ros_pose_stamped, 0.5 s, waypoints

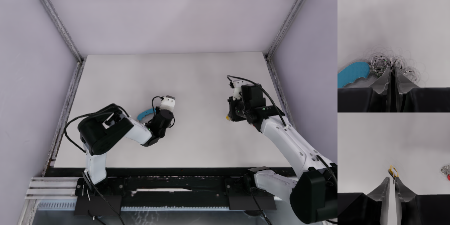R 286 -254 129, 62 14 -77, 21 -98 0, 3. L 353 44 29, 91 -15 -39, -22 -96 -16, 2. Camera -115 -1 853, 49 3 -87, 0 -100 -3
right_pose: {position: {x: 0.2859, y: -0.2536, z: 0.1287}, orientation: {x: -0.935, y: -0.100, z: -0.337, w: 0.038}}
right_gripper: {position: 0.0035}
left_pose: {position: {x: 0.3529, y: 0.0442, z: 0.0286}, orientation: {x: -0.822, y: 0.137, z: -0.552, w: 0.003}}
left_gripper: {position: 0.0022}

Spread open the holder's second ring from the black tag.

right_pose: {position: {x: 0.2852, y: -0.2537, z: 0.1277}, orientation: {x: -0.936, y: -0.097, z: -0.336, w: 0.038}}
right_gripper: {position: 0.0000}
left_pose: {position: {x: 0.3563, y: 0.0438, z: 0.0275}, orientation: {x: -0.827, y: 0.070, z: -0.556, w: 0.053}}
left_gripper: {position: 0.0176}
